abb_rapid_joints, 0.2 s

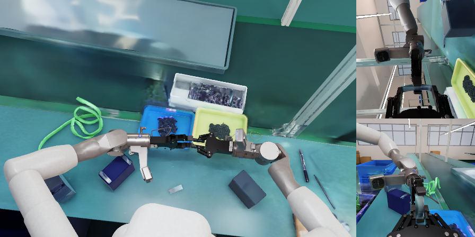R joints 43 53 -67 -84 63 -21 58, 406 -52 227, 3 100 0, 100 -3 0, 16. L joints -71 44 107 -88 34 -28 36, 408 -33 228, 11 -99 0, 0 0 -100, 59. Camera 19 -13 1245, 42 3 -91, 10 -99 2
T_ROB_R: MoveAbsJ [43.3,52.8,-67.5,-83.6,63.5,-21.0,57.6], vmax, fine, tool0;
T_ROB_R: g_MoveTo 15.7;
T_ROB_L: MoveAbsJ [-70.8,44.5,106.7,-87.6,34.2,-28.4,35.7], vmax, fine, tool0;
T_ROB_L: g_MoveTo 59.5;

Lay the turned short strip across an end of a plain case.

T_ROB_R: MoveAbsJ [43.4,52.8,-67.5,-83.6,63.5,-21.0,57.6], vmax, fine, tool0;
T_ROB_R: g_MoveTo 9.6;
T_ROB_L: g_MoveTo 70.2;
